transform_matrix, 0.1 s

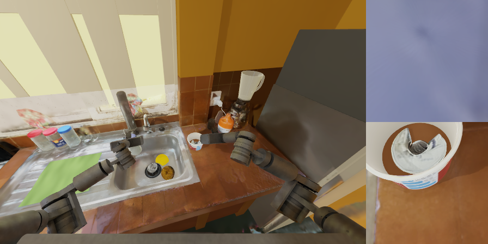R 555 -141 328, 67 24 -70, 21 -97 -13, 81. L 623 324 244, 75 21 -63, 27 -96 0, 71. Base. Camera 71 1 809, 80 0 -60, 0 -100 0
right matrix: 0.710 0.205 0.674 0.555 0.057 -0.970 0.235 -0.141 0.702 -0.129 -0.701 0.328; gripper: 0.081
left matrix: 0.602 0.274 0.750 0.623 0.171 -0.962 0.214 0.324 0.780 -0.001 -0.626 0.244; gripper: 0.071
base: 0.000 0.000 0.000

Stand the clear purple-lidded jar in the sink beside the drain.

right matrix: 0.709 0.204 0.675 0.555 0.056 -0.970 0.234 -0.141 0.703 -0.128 -0.700 0.328; gripper: 0.082
left matrix: 0.602 0.276 0.749 0.624 0.173 -0.961 0.215 0.322 0.779 0.000 -0.627 0.201; gripper: 0.054
